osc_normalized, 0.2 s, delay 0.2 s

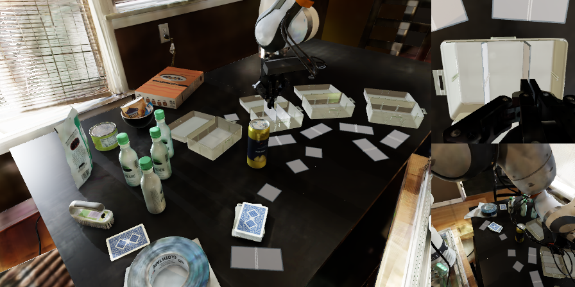R 549 -277 84, -6 1 -100, 63 78 -3, 5. Camera 195 495 546, 49 -63 -60, -80 -60 -3

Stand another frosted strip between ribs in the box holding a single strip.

[0.000, 0.000, 0.000, 0.000, 0.000, 0.000, 1.00]
